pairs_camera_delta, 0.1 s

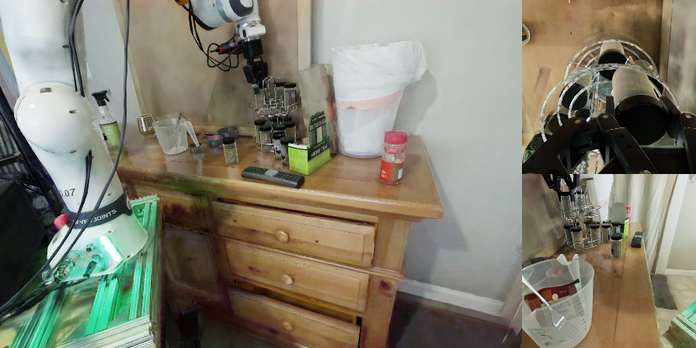R -2 -312 943, 20 90 38, 47 -43 77, 45. Camera 360, -10 -89 -45

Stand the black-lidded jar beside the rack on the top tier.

position x=+2 y=+2 z=+1 rotation rx=-0.4 ry=+0.6 rz=-0.5 grip=-40
